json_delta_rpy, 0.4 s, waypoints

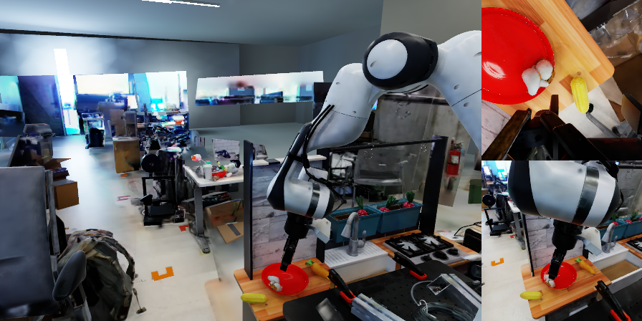R 484 225 134, 8 23 -97, -79 61 7, 67. Camera -240 619 691, 92 -30 -24, -31 -95 0

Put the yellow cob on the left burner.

{"arm": {"position": {"x": 22.3, "y": 48.9, "z": -44.6}, "rotation": {"roll": -0.7, "pitch": -2.1, "yaw": 6.8}}}
